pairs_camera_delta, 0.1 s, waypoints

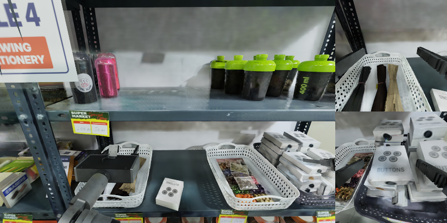R 564 184 544, -19 18 96, 98 6 18, 92. L -165 140 561, 4 -19 98, 100 1 -4, 92. Base. Camera 516, -1 -94 -33

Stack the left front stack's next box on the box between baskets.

R: position x=-1 y=+4 z=+4 rotation rx=+0.0 ry=+0.0 rz=-0.1 grip=+1 | L: position x=+0 y=+0 z=+0 rotation rx=-0.3 ry=+0.5 rz=+0.4 | base forward=+0 left=+0 turn_left=+0.0
